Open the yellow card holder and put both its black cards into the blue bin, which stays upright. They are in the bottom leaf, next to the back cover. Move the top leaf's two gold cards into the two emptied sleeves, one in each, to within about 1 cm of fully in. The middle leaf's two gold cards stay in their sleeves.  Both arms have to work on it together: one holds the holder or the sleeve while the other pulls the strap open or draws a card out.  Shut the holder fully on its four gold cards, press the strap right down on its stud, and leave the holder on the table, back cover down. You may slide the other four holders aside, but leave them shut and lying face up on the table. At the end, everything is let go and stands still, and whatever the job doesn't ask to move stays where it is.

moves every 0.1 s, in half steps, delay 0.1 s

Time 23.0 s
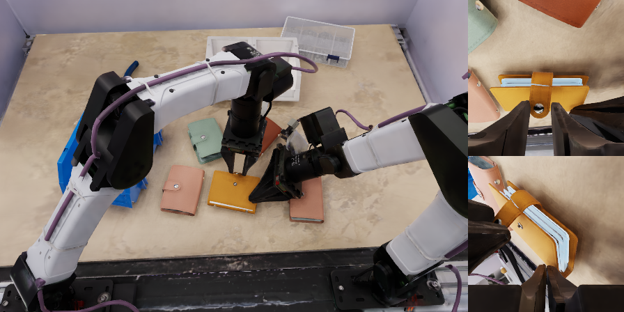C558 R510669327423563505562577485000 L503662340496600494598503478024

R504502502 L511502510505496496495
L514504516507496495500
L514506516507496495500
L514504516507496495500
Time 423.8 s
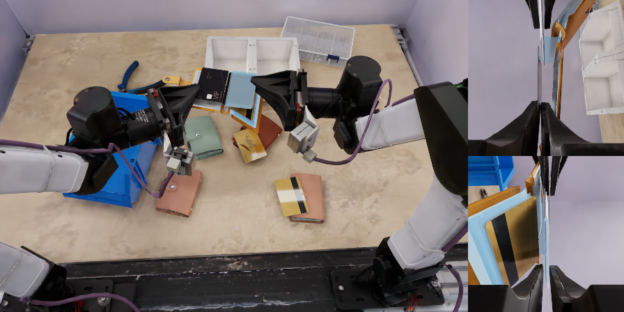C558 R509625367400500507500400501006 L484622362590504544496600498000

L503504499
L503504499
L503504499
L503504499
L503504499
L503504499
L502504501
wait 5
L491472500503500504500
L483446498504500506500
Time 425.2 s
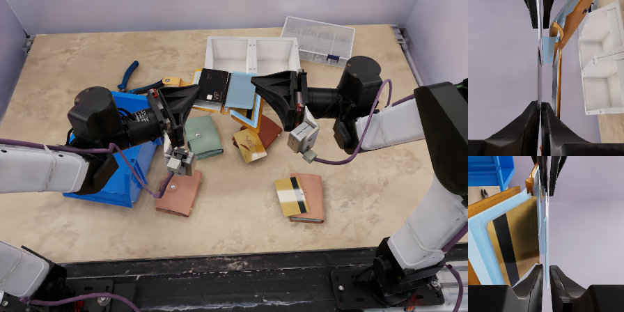C558 R509625367400500507500400501006 L484623362590505544496600497000

L468426493499496511500
L454408490495492513500
L426434478477478519500
L405474467455466526500
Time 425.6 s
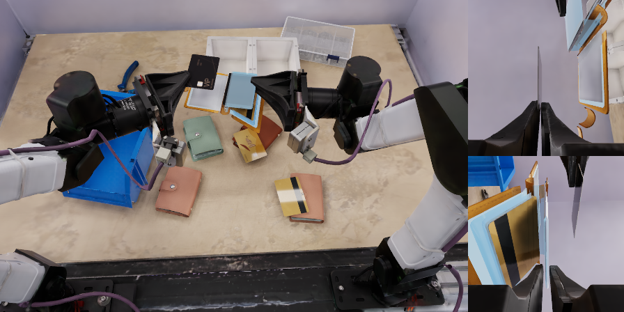C558 R509625367400500507500400502006 L479611361588506547494600499000

L386514460436454532500
L375536459428446535500
L374568465423444537500
L378594467419444539500
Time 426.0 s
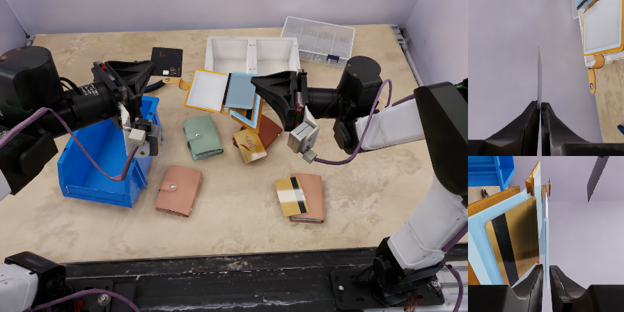C558 R509625367400500507500400502006 L465603356575524561487597479001

L381610468419444539500
L384608468424444539500
L384600468429444538500
L382592467433444538500
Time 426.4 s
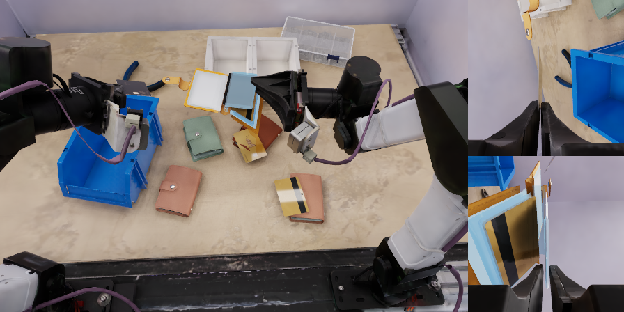C558 R509625367400500507500400502006 L451613354555553564481583447001

L411560472452458527500
L443530475471474517500
L472506481486488509500
L486492488494494504500
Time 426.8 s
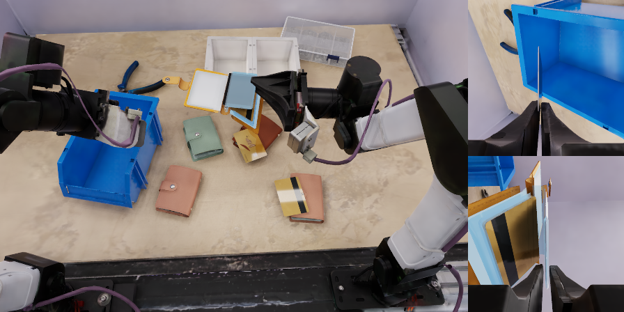C558 R509625367400500507500400502006 L438626351531577556484562423001

L490486493
L494486495
L496490495
L496496495
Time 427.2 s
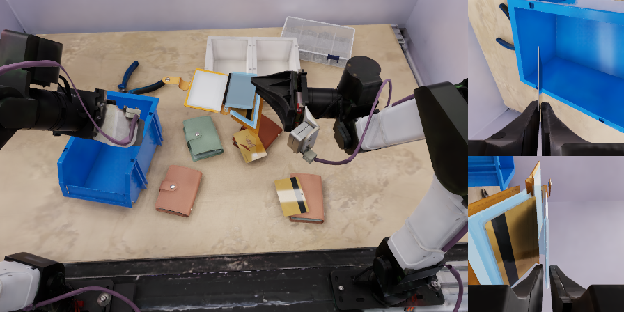C558 R509625367400500507500400502006 L437625350529578555485561422001

L497500496
hold
L502496501
L502496501
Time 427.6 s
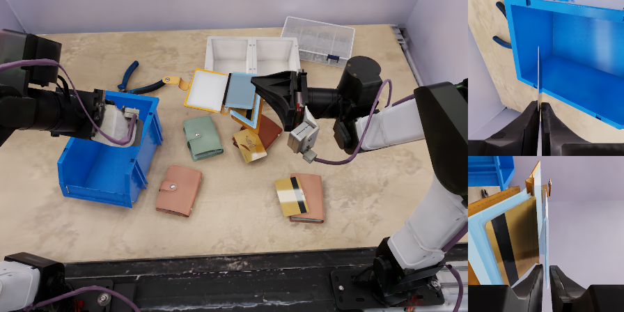C558 R509625367400500507500400502006 L437625350528579555485560421001

L502496501
L502496501
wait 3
L501528503
L503558504
L502576505
L502594505
L503590511
L504584513
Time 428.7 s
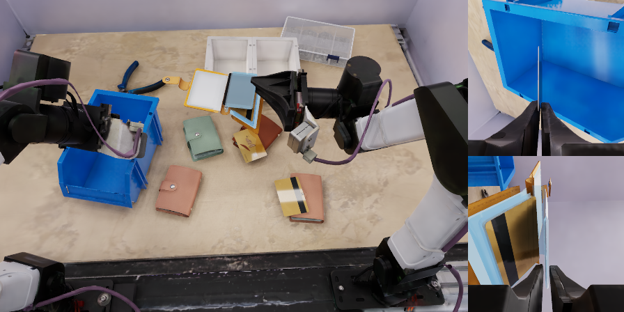C558 R509625367400500507500400502006 L437635349528580554485559421001

L504578513
L503566515
L503556513
L502550510
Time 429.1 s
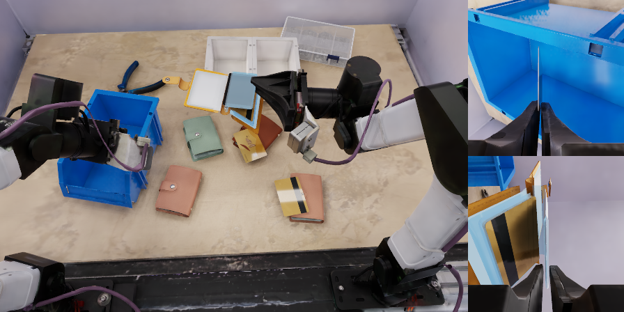C558 R509625367400500507500400502006 L437645350528579554485559421001

L501544507
L500542504
L499540502
L500542500
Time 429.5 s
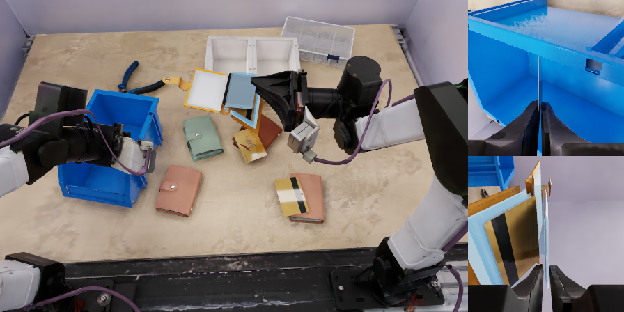C558 R509625367400500507500400502006 L437648351529578556486561422001

L499542497
L500542496
L498536495
L498530495
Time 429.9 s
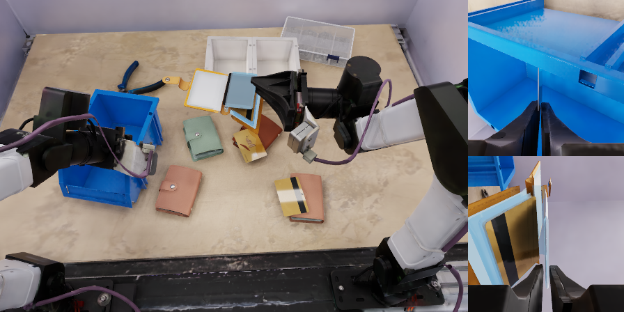C558 R509625367400500507500400502006 L437651352529578556486561422001

L498526495
L499526493
L498528490
L498524490
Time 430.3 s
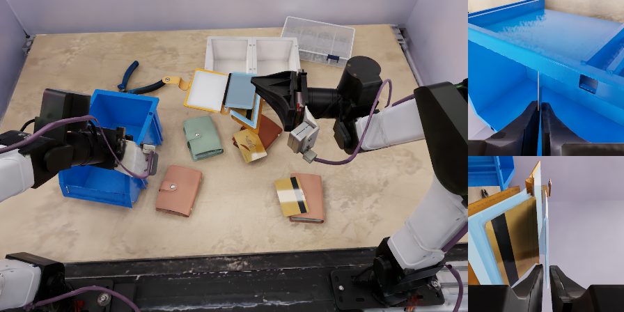C558 R509625367400500507500400502006 L437652352529578556486561422000

L498514495
hold
hold
hold
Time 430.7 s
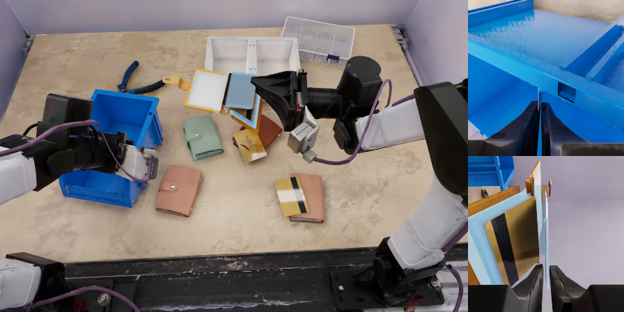C558 R509625367400500507500400502006 L437654351528578555486560422001

hold
hold
hold
L501502498500500500514
L501504498500500500509
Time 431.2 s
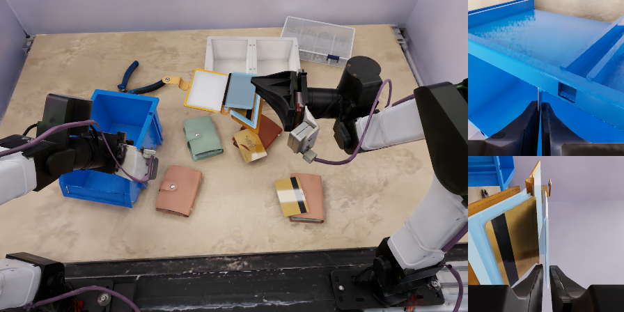C558 R509625367400500507500400502006 L437654351529578555485561422000

L501504498500500500514
L502504501
L501498498500500500509
L501492494500500500505
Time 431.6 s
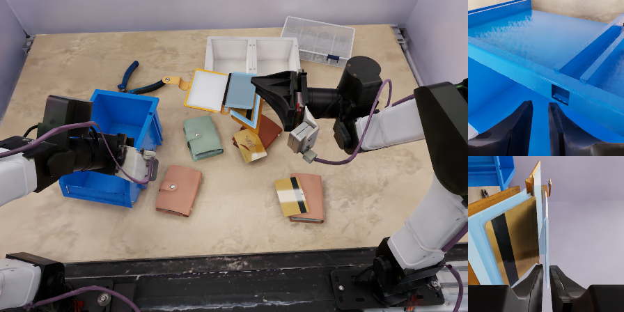C558 R509625367400500507500400502006 L437655351529578555485560422016

L498474486
L497456476
L497412483500500500496
L501376494
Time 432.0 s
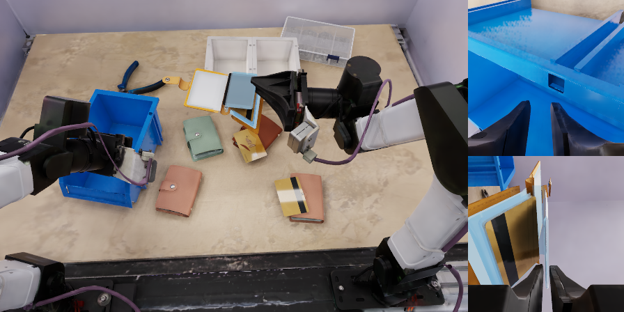C558 R509625367400500507500400502006 L436653349529578555485561422019

L516356508506506496493
L527362505507510495500
L551392492520528488500
L577404490532542481500
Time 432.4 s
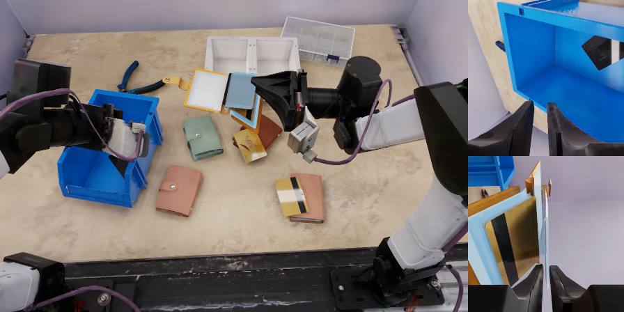C558 R509625367400500507500400502006 L438632353532573560486567427012

L599408495547554475500
L613402504557560468500
L623420518559562467500
L629432528562560467500
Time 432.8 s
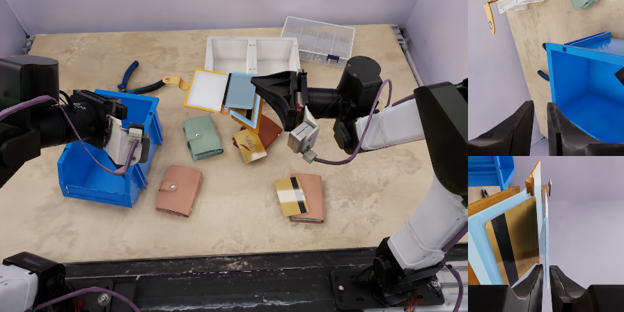C558 R509625367400500507500400502006 L450621352553557563479581445012

L640450538565560466500
L644460543567558465500
L642462543568554463500
L636452538570550460500
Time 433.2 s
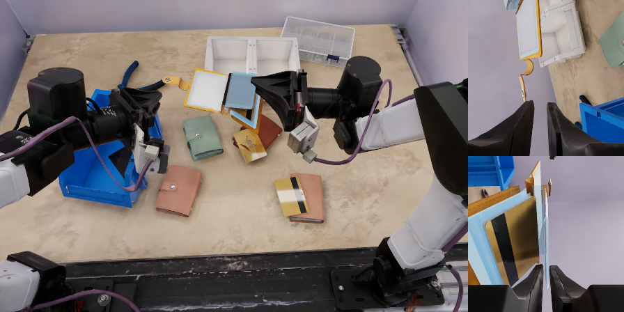C558 R509625367400500507500400502006 L469624357576536554479593468012

L613444524559536463500
L594444510549522466500
R491498491 L587442488537516472500
R484498483500492500495 L592452473527518473500
